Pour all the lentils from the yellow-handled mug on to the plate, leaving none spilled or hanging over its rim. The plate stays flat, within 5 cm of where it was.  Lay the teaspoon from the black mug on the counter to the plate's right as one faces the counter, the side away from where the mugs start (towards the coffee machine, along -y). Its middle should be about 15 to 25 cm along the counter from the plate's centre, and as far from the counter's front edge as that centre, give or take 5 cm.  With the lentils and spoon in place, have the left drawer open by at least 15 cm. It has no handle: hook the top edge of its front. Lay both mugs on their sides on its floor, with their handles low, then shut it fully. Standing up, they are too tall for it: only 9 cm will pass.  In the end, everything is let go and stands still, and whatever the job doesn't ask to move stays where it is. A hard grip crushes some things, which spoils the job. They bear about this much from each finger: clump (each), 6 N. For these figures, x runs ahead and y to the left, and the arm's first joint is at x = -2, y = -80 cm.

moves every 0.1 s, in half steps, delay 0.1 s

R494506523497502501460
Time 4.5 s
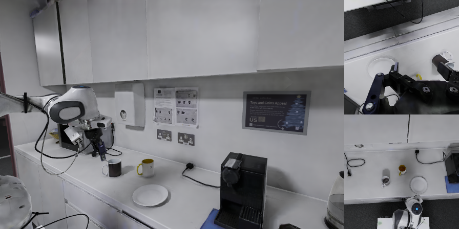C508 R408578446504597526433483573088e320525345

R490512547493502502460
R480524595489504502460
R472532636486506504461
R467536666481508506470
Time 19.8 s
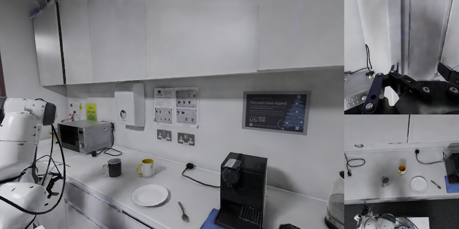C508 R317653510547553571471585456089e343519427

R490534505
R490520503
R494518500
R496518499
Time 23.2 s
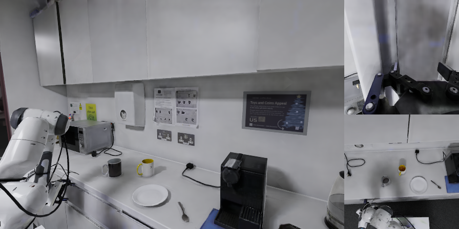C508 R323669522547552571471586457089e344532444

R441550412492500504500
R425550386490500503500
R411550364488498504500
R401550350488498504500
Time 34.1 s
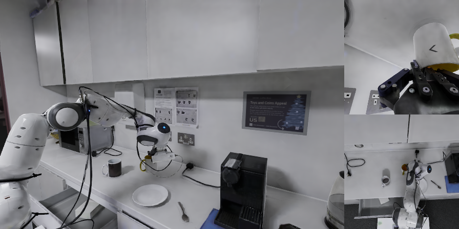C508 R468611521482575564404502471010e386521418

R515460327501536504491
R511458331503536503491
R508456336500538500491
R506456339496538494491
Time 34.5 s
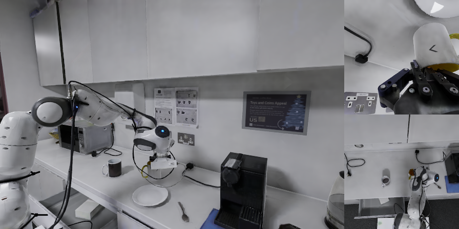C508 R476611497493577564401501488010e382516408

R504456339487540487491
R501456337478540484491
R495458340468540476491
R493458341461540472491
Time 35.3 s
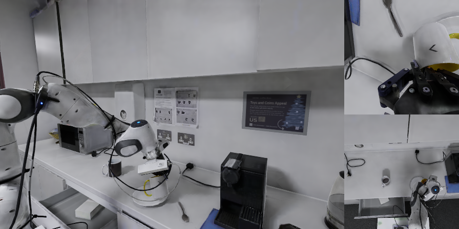C508 R486610453533590528406529516010e367508392

R484472435462514468491
R486472447469512473491
R488468460484510480491
R489466469493508485491
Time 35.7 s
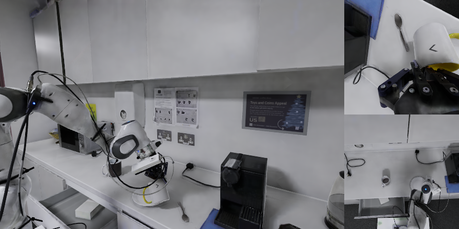C508 R485611446546589507411545512010e363508391

R490464473499506491491
R491464476501504492491
R491464478501504492491
R491464478501504492491
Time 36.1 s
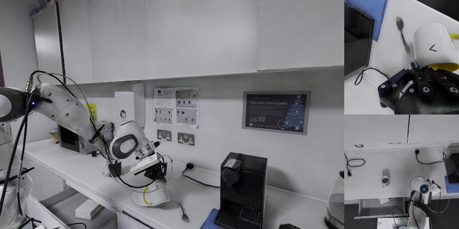C508 R485611445548588505413547512010e362507391

R489466482500504494491
R491472489
R494482494
R497494497
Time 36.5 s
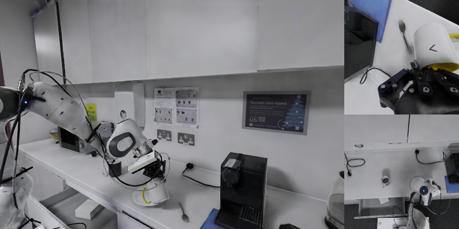C508 R484607443551586504414550513010e359507389

hold
R502506501
R504504501
R506504502
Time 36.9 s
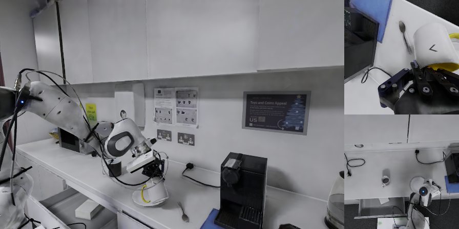C508 R483606442551586504415550513010e357507388

R506502502
R506502502
R506502502
R507500504
R507500504
R501500498501514496491
R492500491502526494491
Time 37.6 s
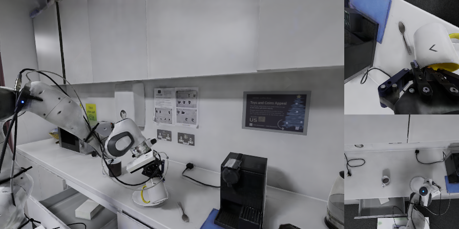C508 R483606442551586504414550513010e357507389

R486504487497536490491
R481506483494540487491
R482512492478530484491
R485518501464518481491
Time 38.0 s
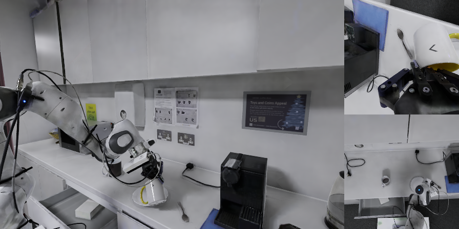C508 R482608441554584494419553525010e357507390

R489520513452508479491
R497522522445504481491
R501520528446502484491
R502518530448500484491
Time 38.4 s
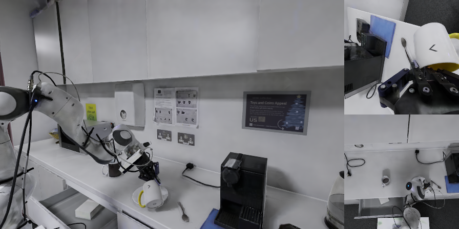C508 R479610441562572468428568515010e359508395

R503516528455498489491
R502514526459498490491
R500512523463498492491
R499510521465498492491
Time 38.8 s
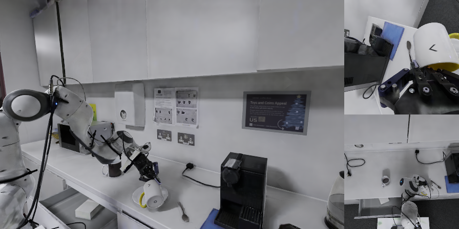C508 R479612444566558453434575499010e367509400

R495512521464498494491
R493514521464498494491
R493516521462498493491
R493518521462498493491
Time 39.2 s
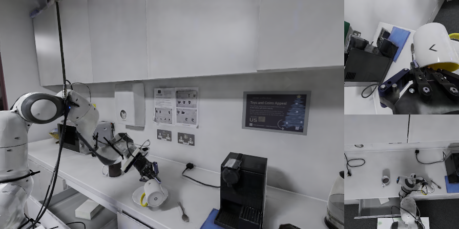C508 R479612447569546444438577487010e374512405

R493518521461498495491
R490518522461500497491
R493516521460500501491
R493514521460502505491
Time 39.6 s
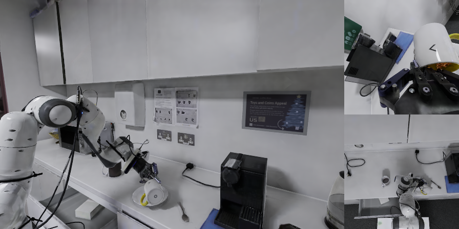C508 R478613450571533438442577474010e380516412

R494512519458502511491
R494508517457502515491
R497506516456504517491
R495504513456506519491
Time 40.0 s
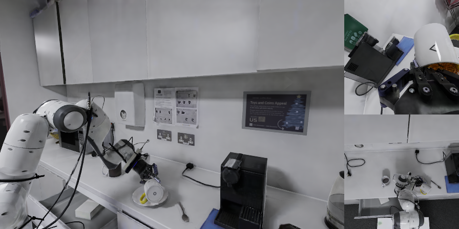C508 R478614452570524432441573465010e385521417

R495504513457508521491
R496506511459508522491
R496508511459510522491
R495508509458510524491
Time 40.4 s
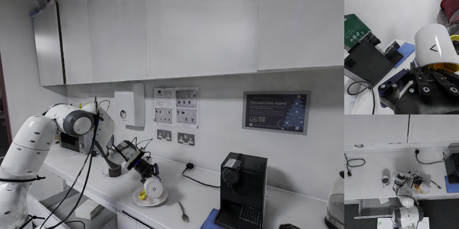C508 R478613454565515426435562456010e390526423

R495510509461512522491
R492510510463512523491
R491512508470508519491
R492514506480506516491
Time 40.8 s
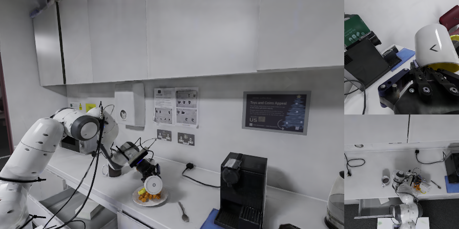C508 R478612455561508421429550451010e393531427

R491512501485502512491
R490510499488502511491
R488508498488502511491
R488508498488502511491
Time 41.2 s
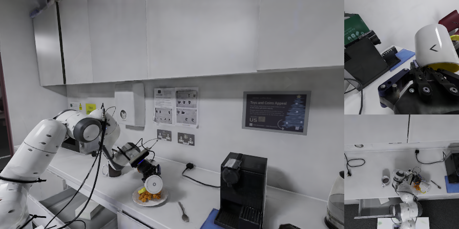C508 R479613455559507420427547450010e394534429

R487510500490502509491
R490508499494502506491
R492506497
R497502497
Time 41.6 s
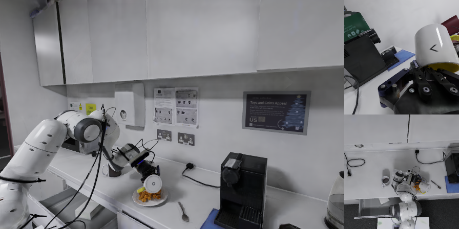C508 R477614456559505419426542448010e394534430

hold
hold
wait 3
R501482496510500501491
R503466492520500505491
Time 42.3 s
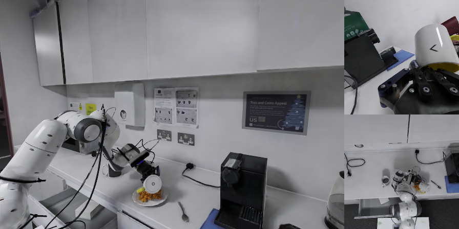C508 R477614455558505419425542449010e393534430

R497448490529498508491
R493436489537494510491
R470456494531488508491
R446482496521482505491
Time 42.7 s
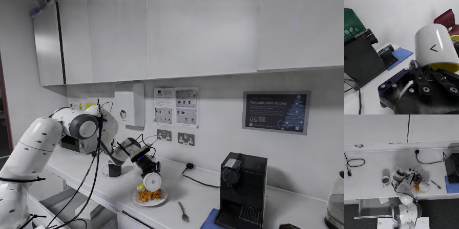C508 R477608456556517419423545456010e391529427

R410520505513474505491
R386550512509468503491
R363542512521462505491
R351522510533458509491
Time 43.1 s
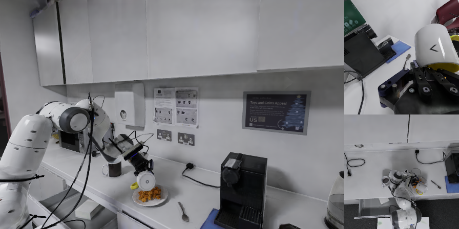C508 R466611459563525426425545451010e383522421

R338492504544456515491
R329468494549452517491
R321462485544452513491
R319466478535452508491
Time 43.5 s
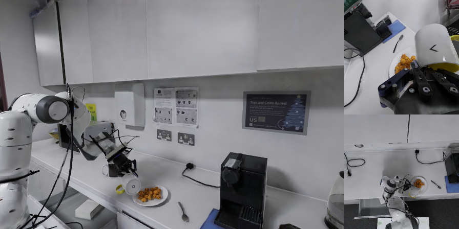C508 R443615467571546447430548447010e366513411

R318480476522454503491
R324492478515456501491
R331506482508458496491
R337512489506460496491
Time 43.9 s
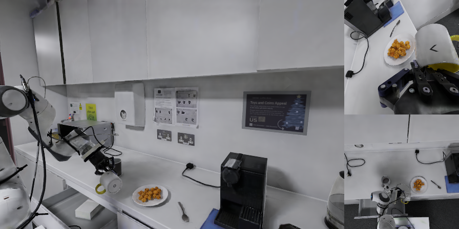C508 R414613468578555470440551439010e342508392

R346526492504466495491
R353538496504472495491
R387564497506482496491
R415586494506488496491
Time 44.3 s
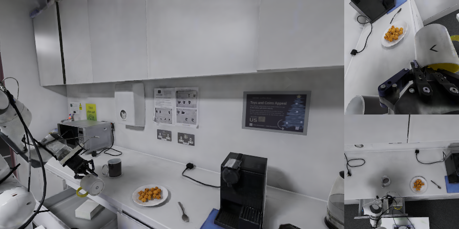C508 R388617470582555485452552429010e334509384

R456620491503496497491
R484648492
R503660497
R509664499
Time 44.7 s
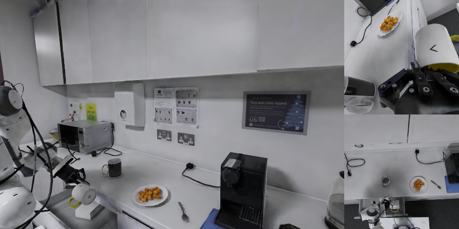C508 R379631469584553490457554427010e339509394

R506660502
R499654508501504503491
R497648508503504503491
R496646507
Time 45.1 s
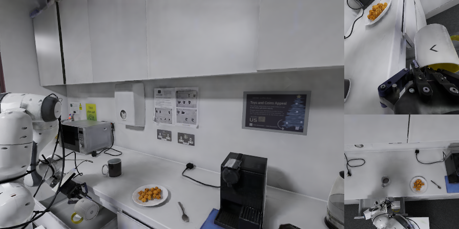C508 R381652468584553489457553427010e356515420

R492624506
R490602505
R490576505
R492556506
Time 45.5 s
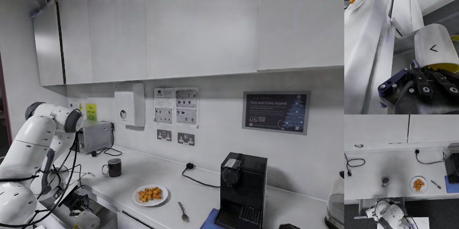C508 R381670468583554487455552427010e367527437

R494534506
R496516505
R497506503505498498491
R497500501505498498491
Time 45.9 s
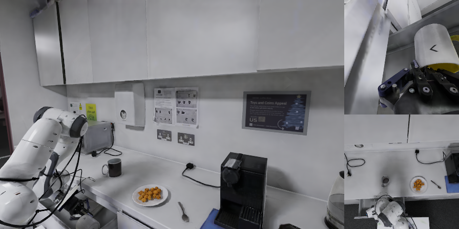C508 R380676468583554486454551427010e369533443

R497498501505498498491
R496500499505498498491
hold
hold
